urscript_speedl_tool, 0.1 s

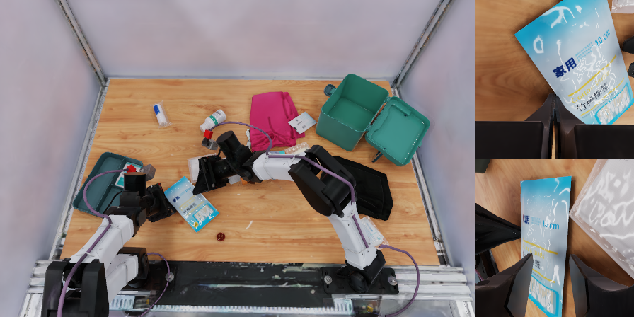R -130 949 439, -84 55 0, 47 73 49, 39. L -214 962 377, 30 78 54, 88 -44 16, 0. Camera 979, -1 87 50, 100 1 0

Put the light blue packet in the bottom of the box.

speedl(in_tool([0.004, 0.005, -0.004, 0.27, 0.00, 0.20]), a=5) # right
rq_move(142) # right
speedl(in_tool([0.008, 0.018, 0.014, 0.00, 0.00, 0.00]), a=5) # left
rq_move(255) # left
